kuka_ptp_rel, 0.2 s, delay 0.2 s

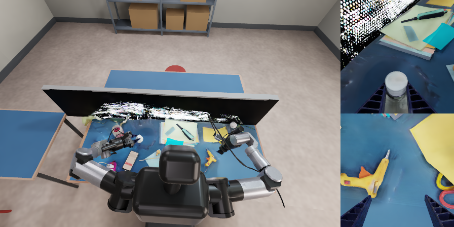R joints -27 -81 28 -97 -89 67 -129, 366 -375 126, 18 25 -95, 83 -56 0, 80. L joints -51 84 -93 -85 37 -40 65, 421 275 132, 56 -72 -42, -82 -56 -12, 29. Camera -95 9 1275, 55 1 -83, 4 -100 1

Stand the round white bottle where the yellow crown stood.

R: GRIP(80.1)
L: PTP_REL {A1 0.85, A2 -3.61, A3 0.50, A4 2.82, A5 0.46, A6 0.47, A7 1.49}
L: GRIP(0.0)
